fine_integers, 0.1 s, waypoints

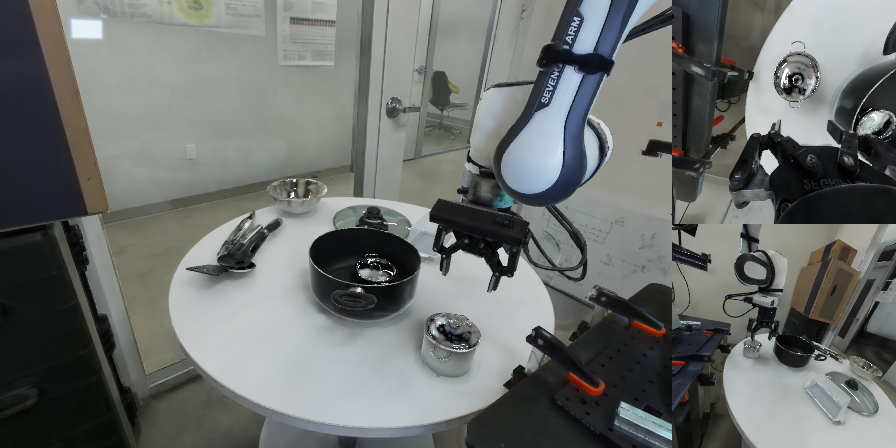R 361 50 131, 2 0 -100, 93 36 2, 76. Camera 36 571 519, 74 -51 -44, -56 -83 3
36087,5003,13063,17737,25750,146,7557

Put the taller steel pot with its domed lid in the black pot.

35245,4713,12048,17862,25506,393,7597
